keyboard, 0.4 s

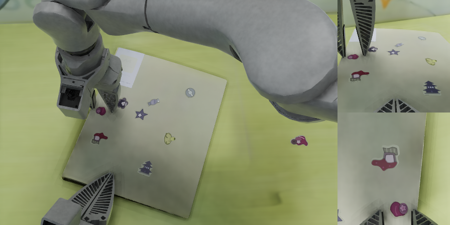R -133 781 484, 1 99 15, -98 -2 20, 31. L -111 790 322, 32 42 85, 94 0 -35, 0. Camera 817, 0 86 51, 100 0 0

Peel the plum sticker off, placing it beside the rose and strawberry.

R> d1 x6
